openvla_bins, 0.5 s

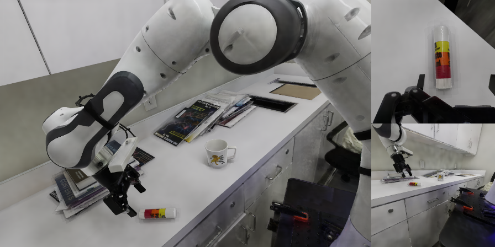R -141 244 631, 56 76 33, -10 45 -89, 88. Camera 558, -13 -88 -45

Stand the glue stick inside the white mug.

123 136 134 127 128 122 254
